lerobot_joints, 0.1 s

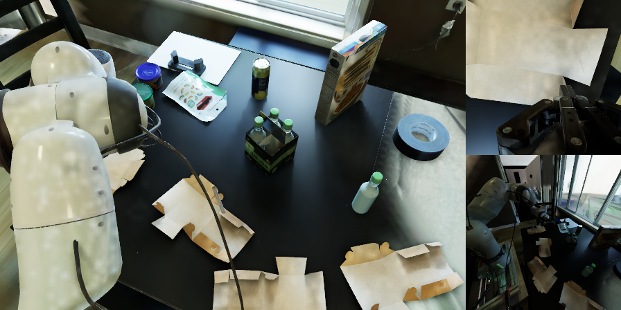R joints 24 54 8 -90 10 149 19, 598 383 35, -1 22 -98, -2 98 22, 2. Camera 0 -175 955, 56 14 -81, 24 -97 0
{"j1.pos": 23.7, "j2.pos": 54.4, "j3.pos": 7.6, "j4.pos": -89.9, "j5.pos": 10.4, "j6.pos": 148.6, "j7.pos": 19.4, "grip.pos": 3}

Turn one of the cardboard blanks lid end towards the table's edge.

{"j1.pos": 23.8, "j2.pos": 54.4, "j3.pos": 7.5, "j4.pos": -89.9, "j5.pos": 10.4, "j6.pos": 148.6, "j7.pos": 19.4, "grip.pos": 38}
